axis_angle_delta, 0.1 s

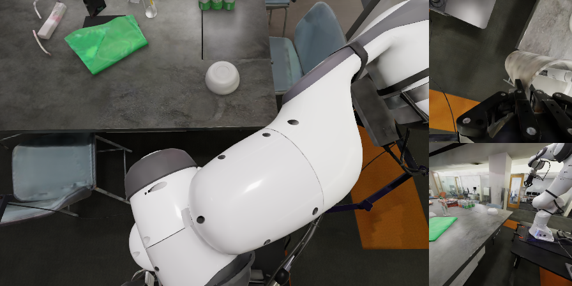R 222 -386 376, 20 9 -98, 91 35 22, 10. Camera -14 -14 903, 31 -2 -95, -6 -100 0

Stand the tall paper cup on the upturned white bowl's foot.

position: 2.6 2.5 0.3; rotation: -0.56 0.20 -0.80 2.0; gripper: 0.0
